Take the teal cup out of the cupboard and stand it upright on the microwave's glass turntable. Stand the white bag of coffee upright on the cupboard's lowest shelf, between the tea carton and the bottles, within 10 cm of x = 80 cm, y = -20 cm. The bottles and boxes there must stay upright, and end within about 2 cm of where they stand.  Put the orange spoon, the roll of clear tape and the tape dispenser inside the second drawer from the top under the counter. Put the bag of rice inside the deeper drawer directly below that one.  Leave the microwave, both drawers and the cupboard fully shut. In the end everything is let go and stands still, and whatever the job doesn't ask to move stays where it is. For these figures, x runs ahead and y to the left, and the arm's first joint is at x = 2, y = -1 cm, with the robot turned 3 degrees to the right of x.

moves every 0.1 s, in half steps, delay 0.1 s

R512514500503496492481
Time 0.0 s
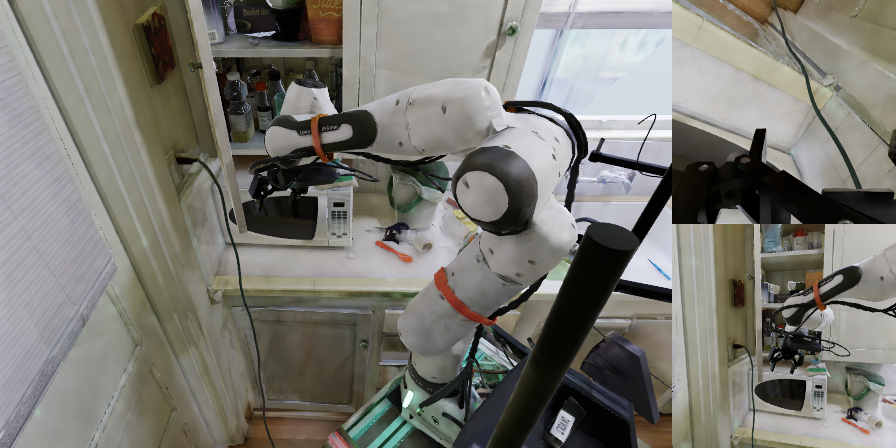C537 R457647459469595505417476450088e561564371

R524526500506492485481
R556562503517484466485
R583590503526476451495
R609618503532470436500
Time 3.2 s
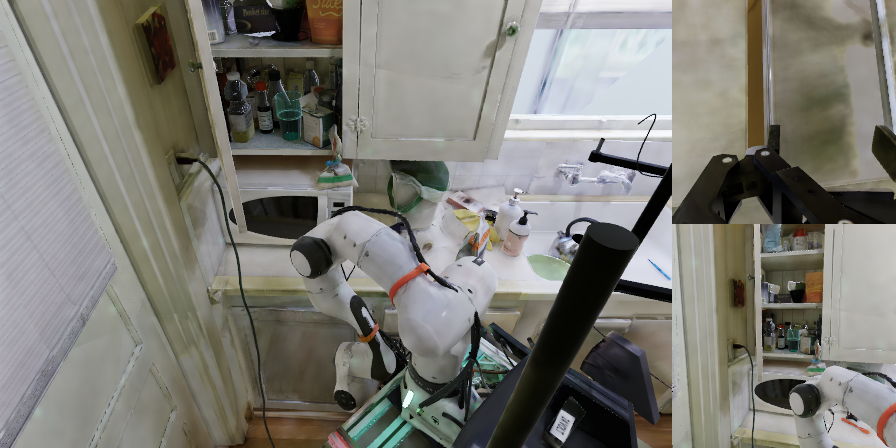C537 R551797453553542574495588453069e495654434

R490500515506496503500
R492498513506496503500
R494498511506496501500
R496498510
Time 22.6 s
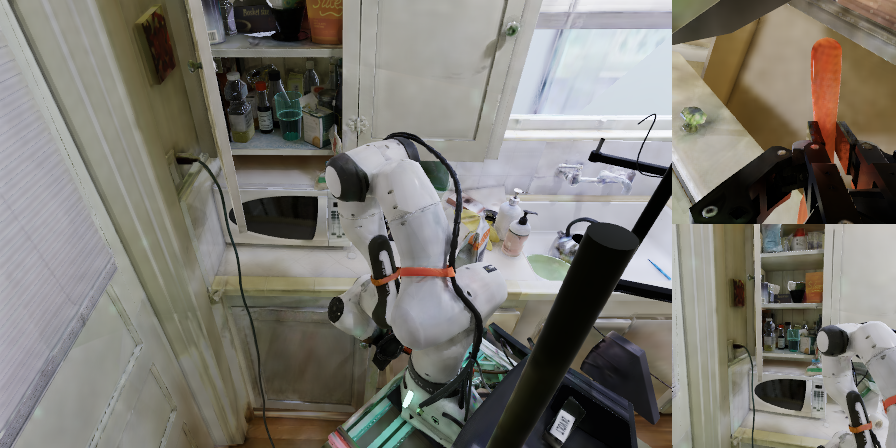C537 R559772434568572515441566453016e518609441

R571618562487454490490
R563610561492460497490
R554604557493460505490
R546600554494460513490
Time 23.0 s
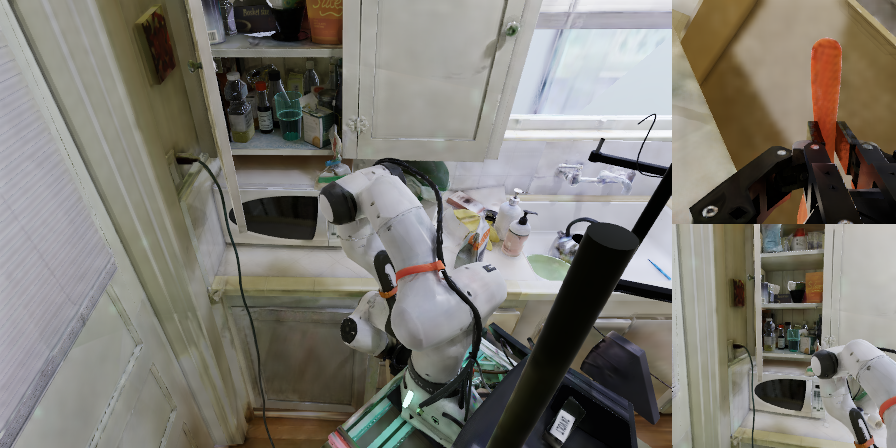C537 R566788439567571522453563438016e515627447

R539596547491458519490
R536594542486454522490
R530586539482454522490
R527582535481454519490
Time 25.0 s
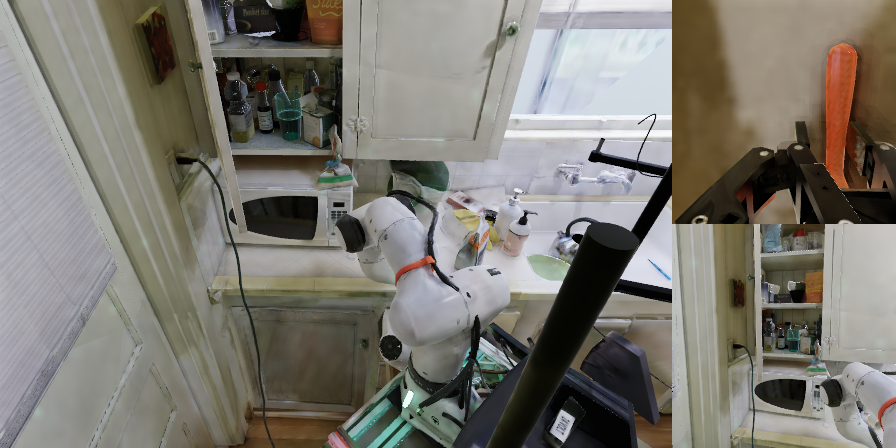C537 R574817448541585533477545414034e524653454

R499496494
R499498496
hold
hold
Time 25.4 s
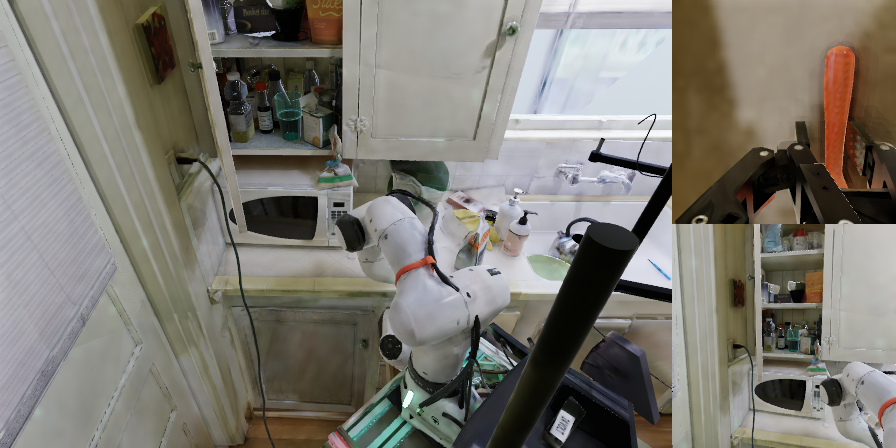C537 R574816447541585532476545414034e524652454

hold
R496490499
R492480497
R489456492502504498500
R483432491505506497500
R481412493513520492500
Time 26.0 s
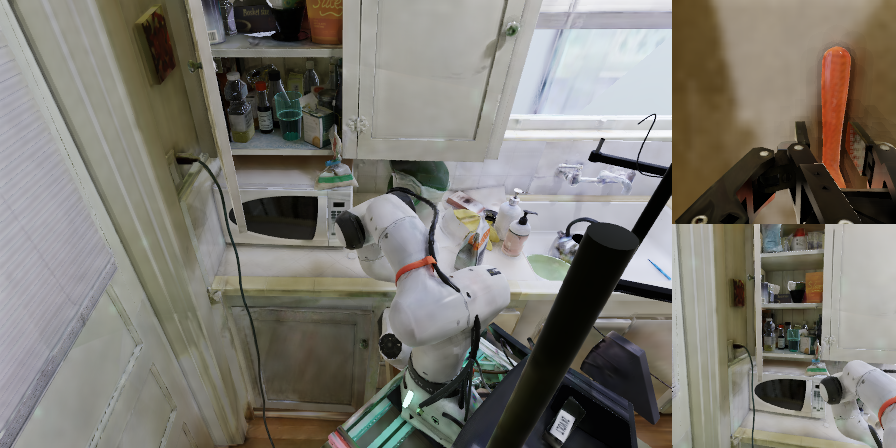C537 R573814446541585532475544414034e524650454

R480396497520532487500
R477380503529544480500
R477368504538552476500
R477354504539548474540
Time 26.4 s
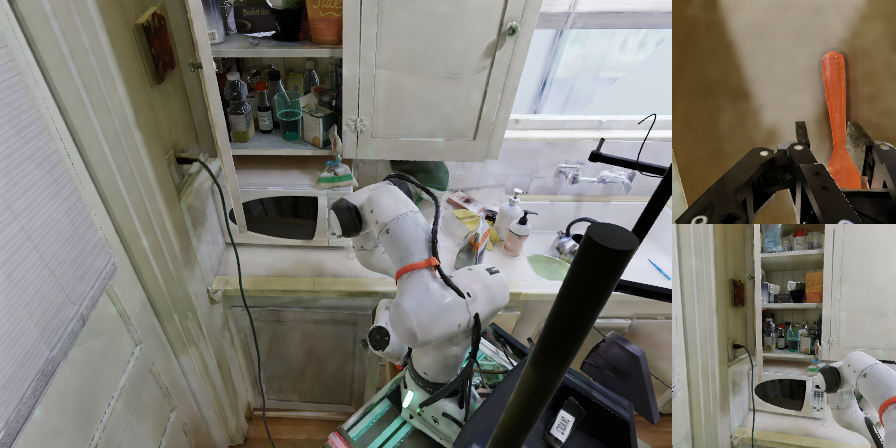C537 R570799446553580530460554426034e519636451

R478342501539544474540
R482322497532536475540
R486304498528532478531
R492288499523534485521
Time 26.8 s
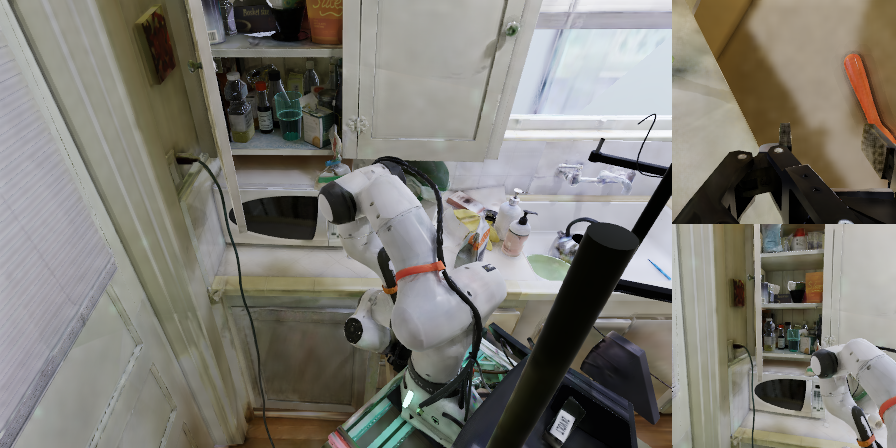C537 R565779446566569530451570448065e515618443

R496278499517538493512
R501278506512544500500
R506282511509546507500
R516294527504544515500
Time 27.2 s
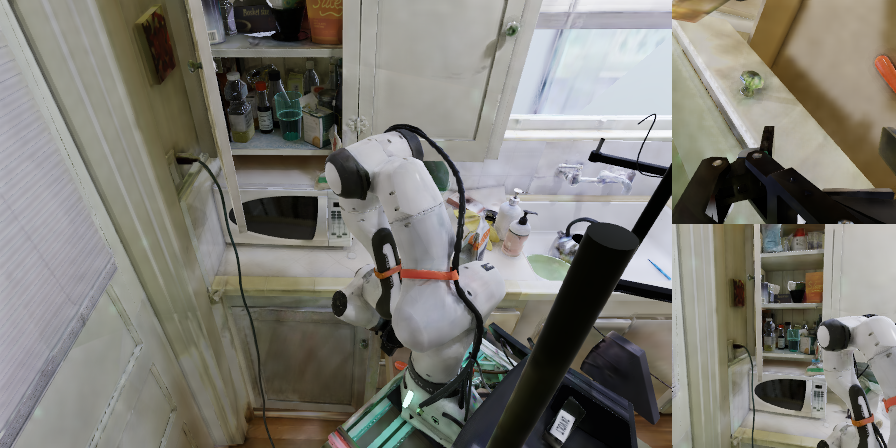C537 R563755447572566523444574463077e521595432

R523306536501540520500
R527330549502540529500
R525352557505542535500
R522384564514556541500
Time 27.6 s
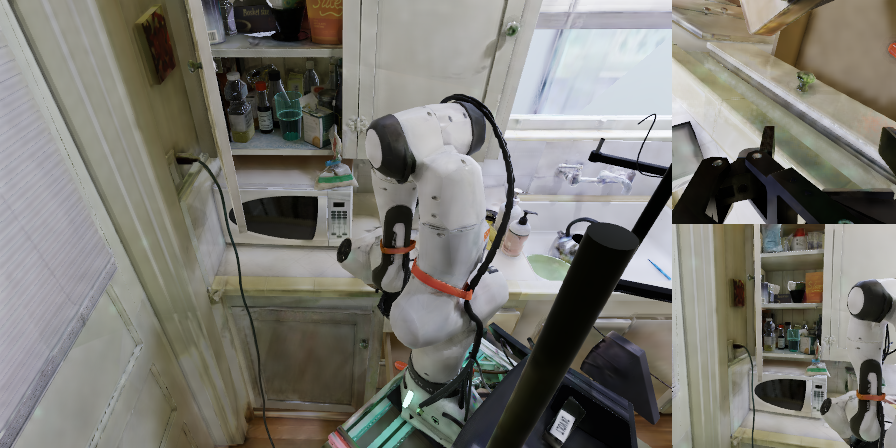C537 R565726456567574508428567483077e541571409

R515412569523568544500
R512438581529578545500
R511456595534582544500
R514466620535586546500
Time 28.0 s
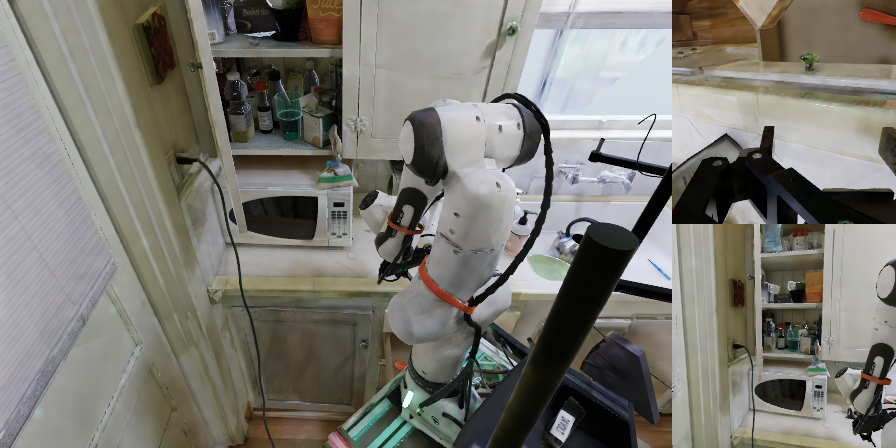C537 R568715465553585500416552517077e552566397

R519472637539590547500
R522478655541592547500
R527486664541590545500
R527496662538584540500
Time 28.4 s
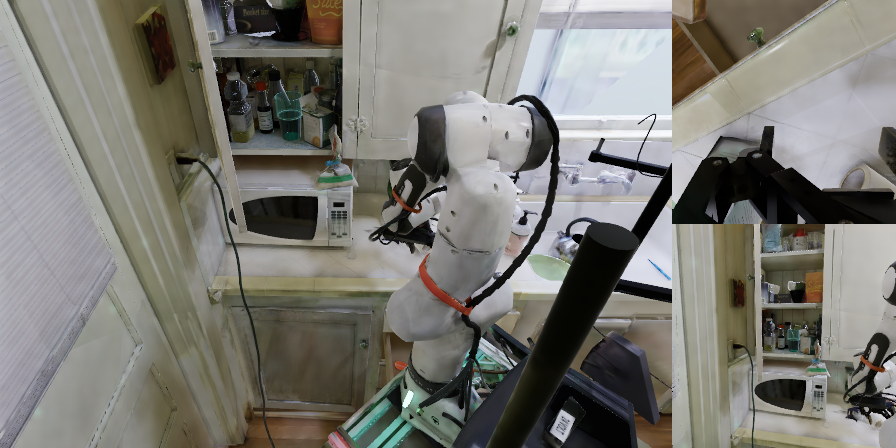C537 R571707486526597502429517568077e555566398

R526504658537576538500
R521512627526558528500
R515516598519540519500
R506518562509522509500
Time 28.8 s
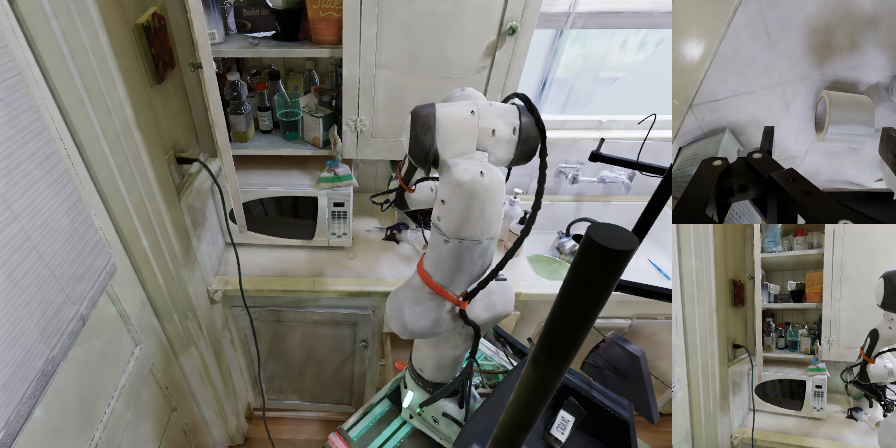C537 R575705504511598513456493589077e554568405

R498518540503510507500
R494516525
R493514521
R493514519
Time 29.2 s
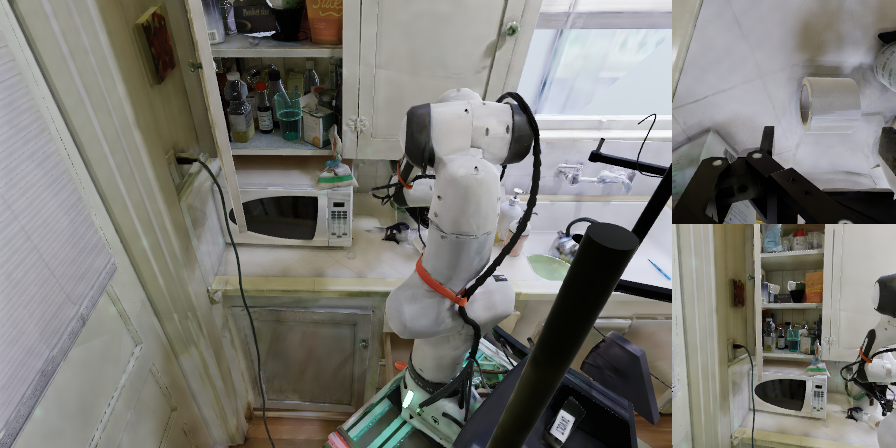C537 R576706507510598515460490591077e554569408

R493514517
R496514515
R498512512
R501506506
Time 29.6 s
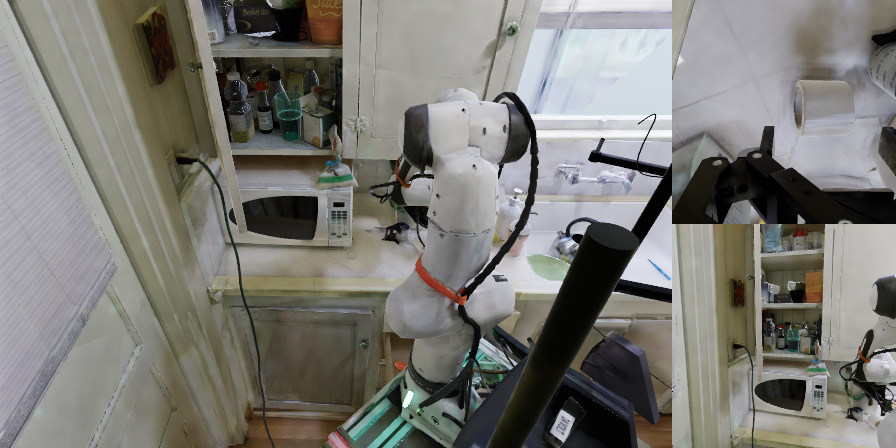C537 R575707509509599515460490591077e553570410

hold
hold
R498496498
R499496496
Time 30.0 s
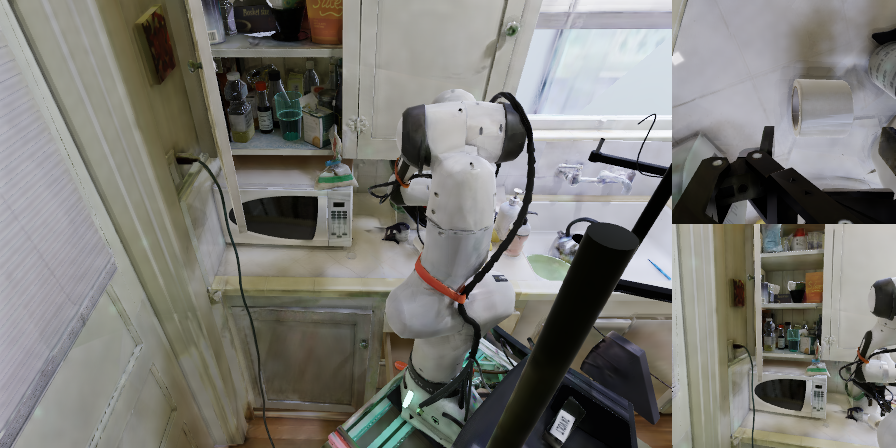C537 R575708510509599514460490591077e553571412

R499496496
R499496496
R499496496
R499496496
R499496496
R499496496
R498504498502500498500
R500512500505502497500
R501532506509506495500
R504552511513508494500
R508570515511510492500
R507584519509510491500
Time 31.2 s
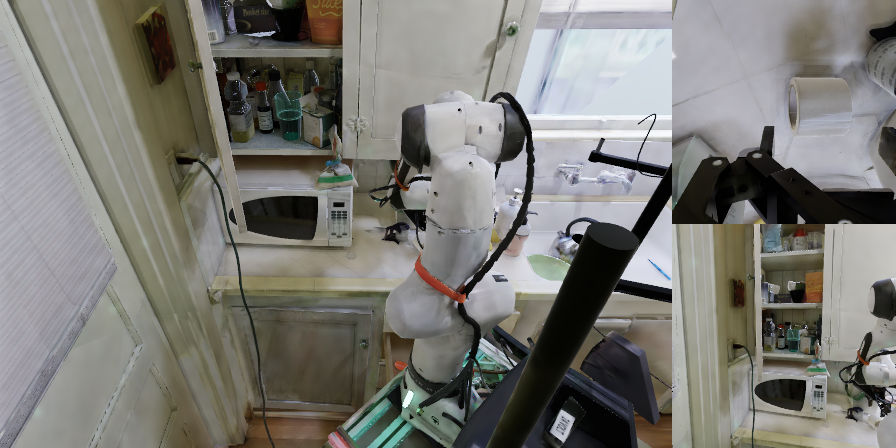C537 R576710510510598518461487591077e552572413

R507584521507508493500
R504578523505506497500
R503562523502506498500
R504546523
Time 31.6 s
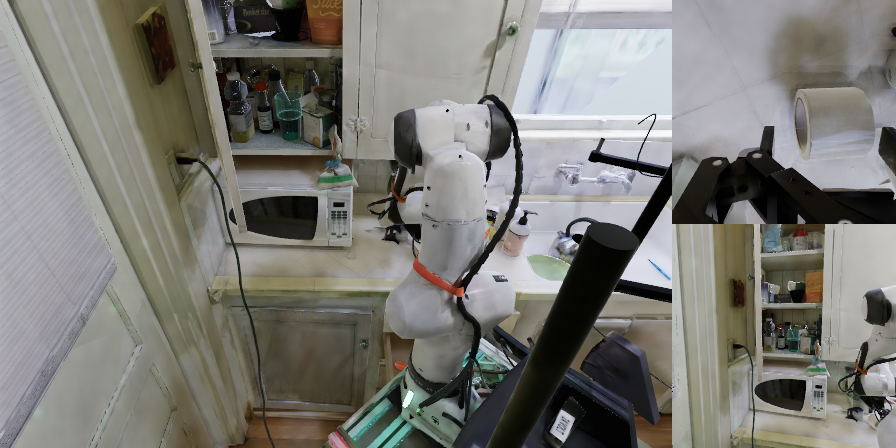C537 R576720511513597520463486592077e551576421

R507528521
R505518519
R503514517
R502512514
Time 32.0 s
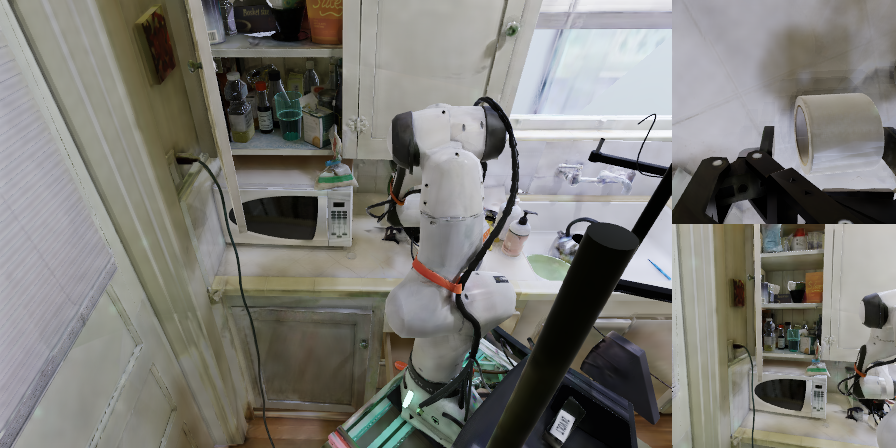C537 R577723512513597520464486592077e550578425

R502512512504502499460
R500512510502502498460
R501510506502502498460
R499506504500502498460
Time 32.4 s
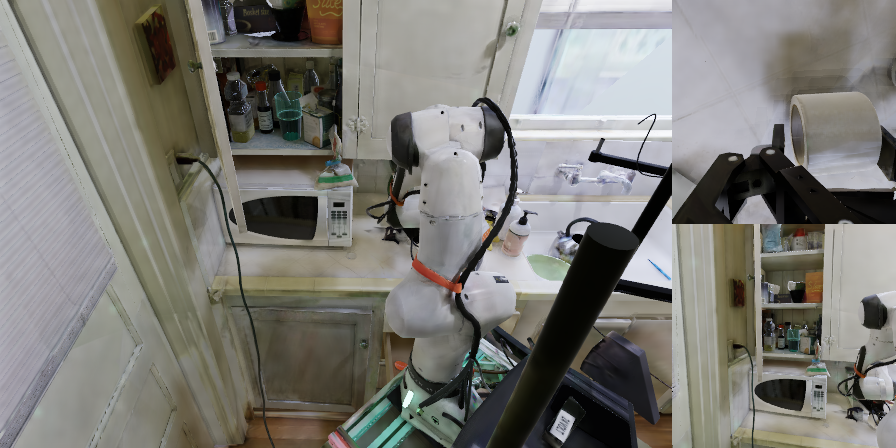C537 R577724514514597521464485592055e550579426

R498502502500502500460
R498500500500500500460
R498500500500500500460
R498500498500500500460
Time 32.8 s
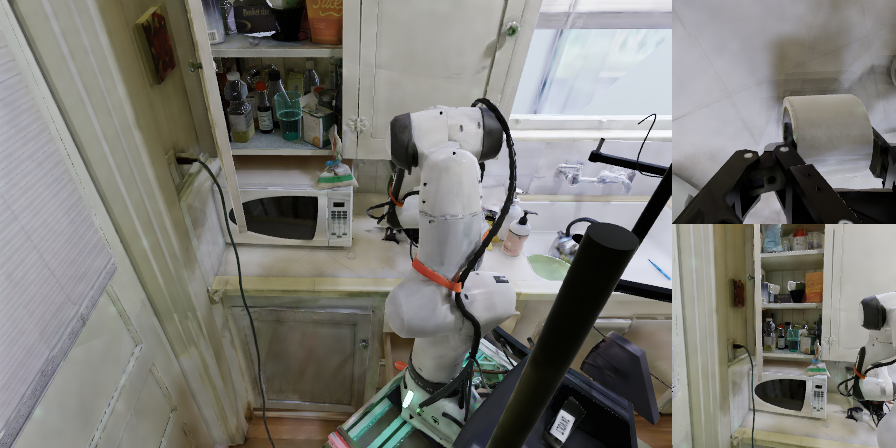C537 R577725514514597521464485592050e550579426

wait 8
R497492491
R496484485
R494466461496498499490
R494446436492494499490
R490430397478486499490
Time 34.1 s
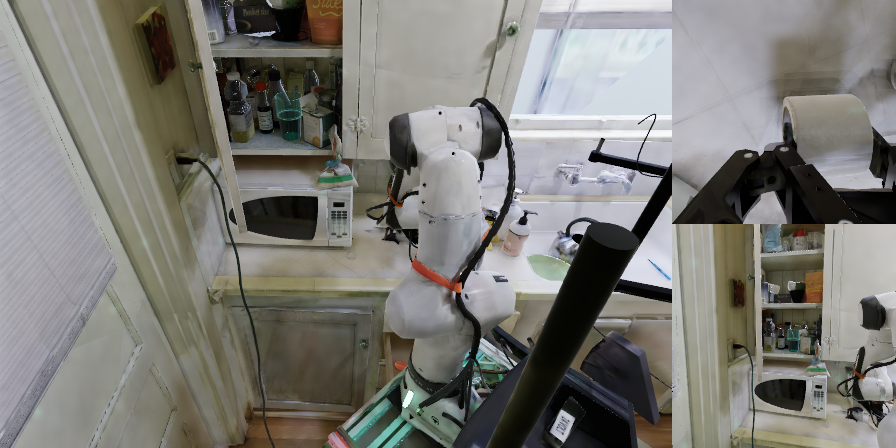C537 R577724513515597521464485592050e550578425

R485420364466478499490
R481420339456466495490
R477424324451458490490
R477436312446446481490
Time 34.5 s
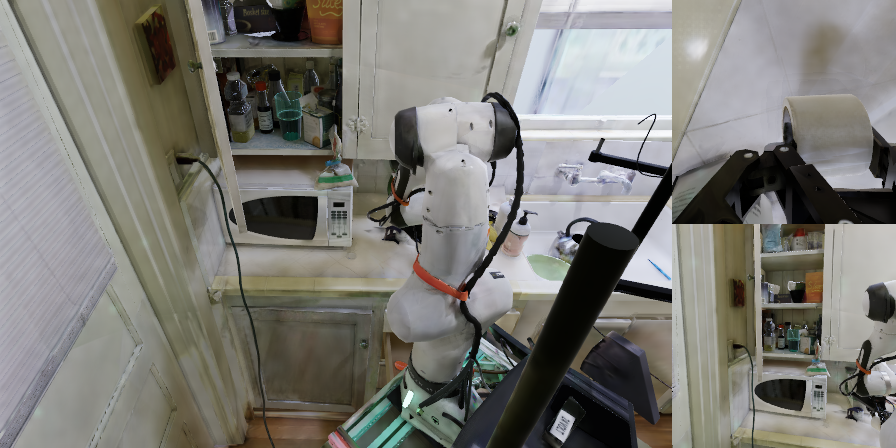C537 R575718497517598507452502588050e551572413

R478446308444434471490
R483464315444424459490
R485476326443418451490
R490500345444412445490
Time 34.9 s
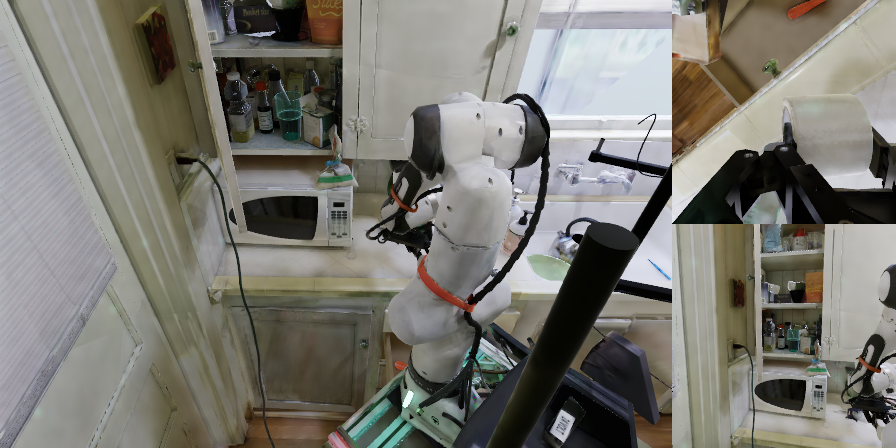C537 R571713471533593487429534562050e553566399

R495518364445410441490
R502550387447408439490
R507576406447410439490
R513604431452416444490
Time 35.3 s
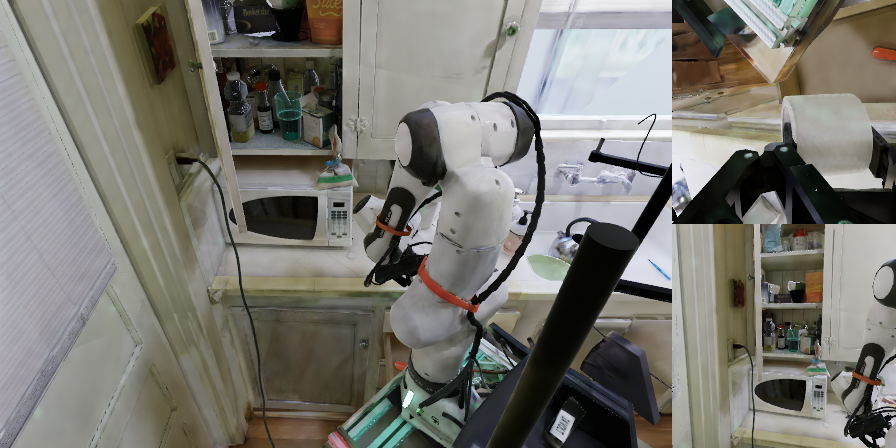C537 R567719448567573489427568506050e545569402

R518624452456422446490
R524644475461424449490
R527660496465422454490
R529672511472432459490
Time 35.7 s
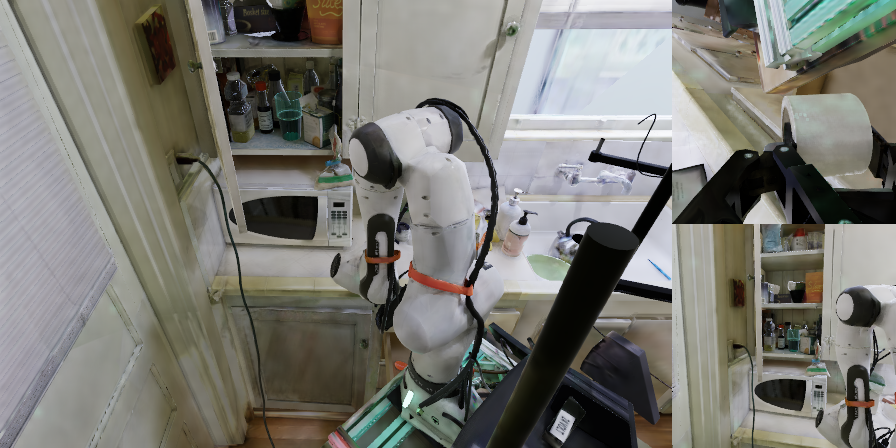C537 R568735440582557504446579470050e527580418

R532678517475444466490
R537680522480460475490
R542680529485472481490
R547676534485478490490
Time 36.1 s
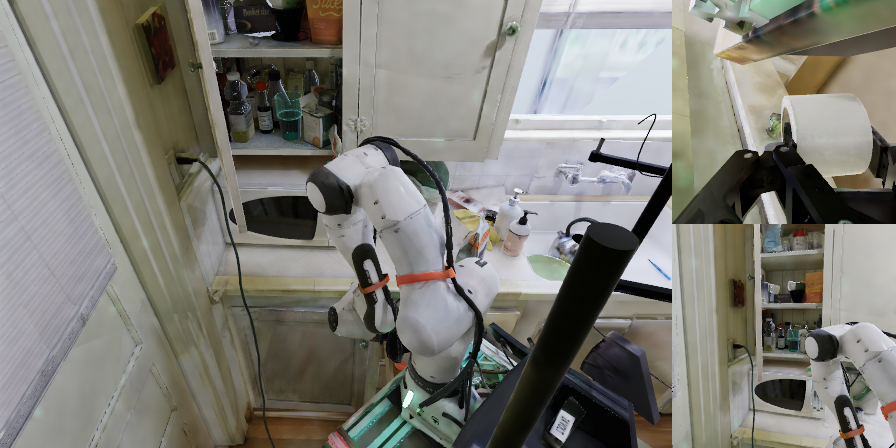C537 R572758439586546520470579447050e507609433

R553670537485480496490
R557660539482480501490
R559650540479480505490
R557638539470478507490
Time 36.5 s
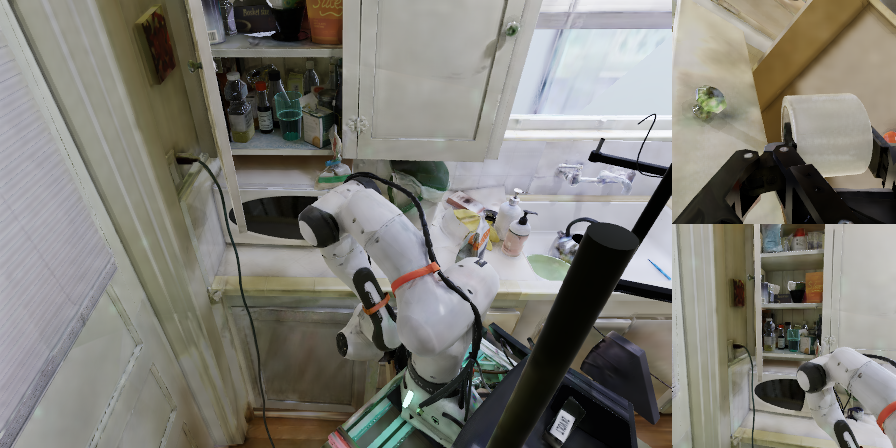C537 R578782441585547525478575437050e502635440

R555626537464474509490
R549610534458472508490
R543594533456470507490
R535580532463474504490
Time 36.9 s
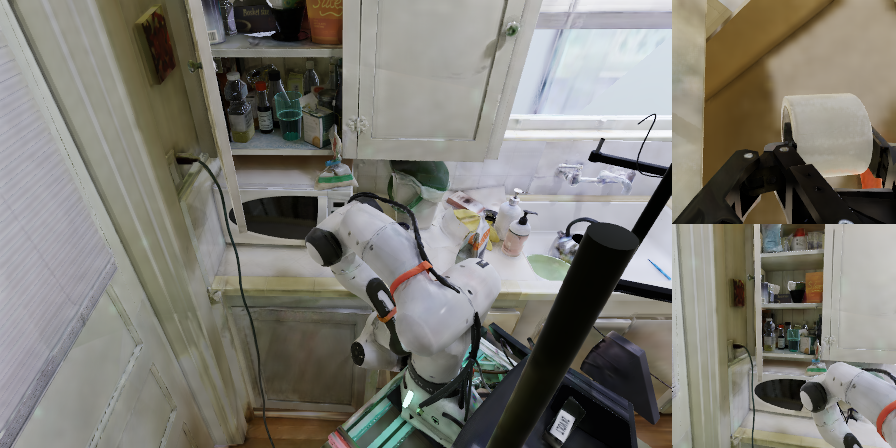C537 R586801444578556527484560422050e505653443

R530568529471480504490
R522550528482486501490e545536523
R516538525488492500490e541524523
R513522522492494501514
